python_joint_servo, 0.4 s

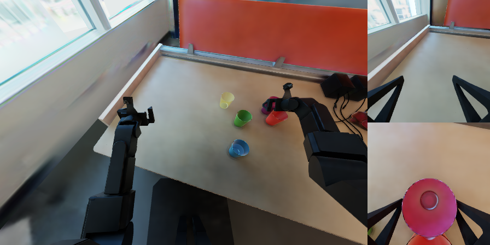R joints -25 32 -4 -49 -23 24 42, 640 -490 73, 62 1 -79, 1 -100 0, 99. L joints -5 -5 2 105 4 0 -33, 552 236 170, 92 2 -38, 2 -100 -1, 99. Torso joints 32. Base. Camera 217 23 612, 50 1 -86, -1 -100 -2
right.servo_j([-0.439, 0.558, -0.070, -0.858, -0.403, 0.416, 0.734])
right.gripper.move(0.099)
left.servo_j([-0.081, -0.083, 0.031, 1.836, 0.076, 0.005, -0.580])
left.gripper.move(0.099)
torso.move(0.032)
base.move(0.000, 0.000, 0.000)

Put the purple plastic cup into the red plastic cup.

right.servo_j([-0.444, 0.558, -0.070, -0.854, -0.403, 0.418, 0.734])
right.gripper.move(0.100)
base.move(0.000, 0.000, -0.001)
